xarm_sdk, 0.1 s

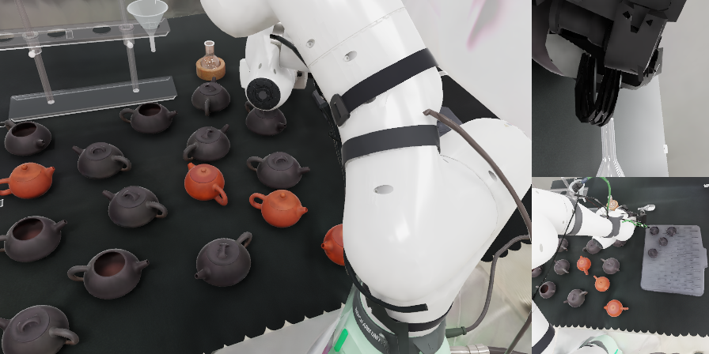R 751 -88 52, 85 -14 -50, 17 99 1, 67, tips -11 -85 261, -13 10 267, -38 -48 187, -55 -49 184, -73 -50 175. Camera -247 307 724, 66 -27 -70, -35 -94 4
arm.set_servo_cartesian([750.9, -88.0, 51.8, 178.7, 59.9, 169.2])
arm.set_gripper_position(609)
arm.move_thumb(-11.2, -84.9, 260.6)
arm.move_index(-12.9, 10.1, 266.9)
arm.move_middle(-37.7, -48.3, 187.5)
arm.move_ring(-55.5, -48.7, 183.6)
arm.move_little(-73.4, -50.3, 174.9)

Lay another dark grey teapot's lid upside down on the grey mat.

arm.set_servo_cartesian([749.0, -87.3, 53.2, 178.9, 59.9, 169.3])
arm.set_gripper_position(655)
arm.move_index(-13.0, 9.7, 266.9)
